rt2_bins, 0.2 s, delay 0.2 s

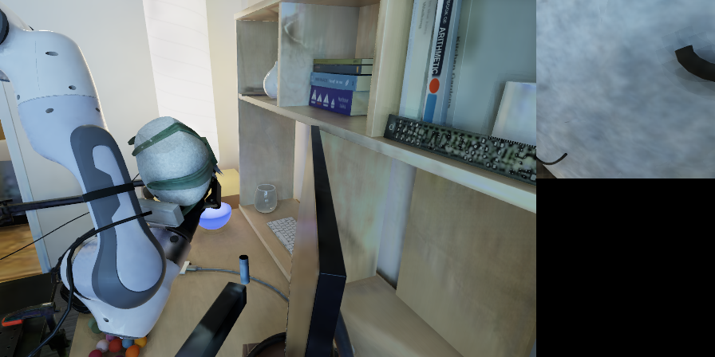R 565 20 389, 57 59 58, 70 -71 3, 40. Camera 411 -650 611, 39 85 -35, 91 -42 0

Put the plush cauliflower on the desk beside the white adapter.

0 128 128 128 128 128 128 140
